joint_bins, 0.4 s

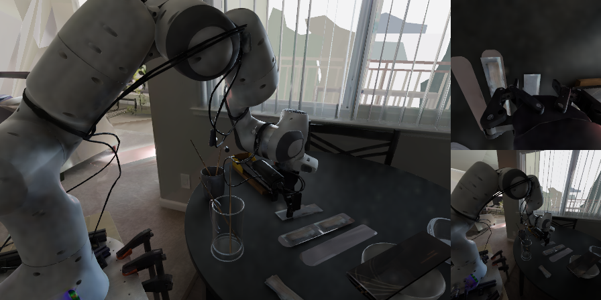R joints -22 43 22 -108 -24 146 27, 624 0 29, -1 2 -100, 21 98 2, 89. Camera 52 -504 562, 51 76 -39, 83 -56 1

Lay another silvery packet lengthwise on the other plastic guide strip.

126 129 130 129 126 127 129 255
